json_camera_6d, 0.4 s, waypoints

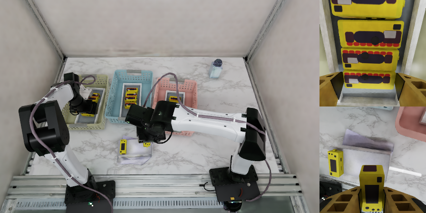R -53 127 746, -25 40 88, 96 -2 28, 25. L -364 25 935, -2 37 93, 100 7 -1, 63. Camera 856, 1 -51 -86
{"right": {"position": [-0.053, 0.127, 0.746], "rotation": [-0.132, -0.914, 0.383, 0.960, -0.022, 0.279], "gripper": 0.025}, "left": {"position": [-0.364, 0.025, 0.935], "rotation": [0.064, -0.926, 0.371, 0.998, 0.066, -0.006], "gripper": 0.063}}

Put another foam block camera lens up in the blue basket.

{"right": {"position": [-0.025, 0.030, 0.727], "rotation": [-0.150, -0.986, -0.068, 0.679, -0.153, 0.718], "gripper": 0.017}, "left": {"position": [-0.364, 0.018, 0.922], "rotation": [0.073, -0.942, 0.328, 0.997, 0.078, 0.002], "gripper": 0.072}}
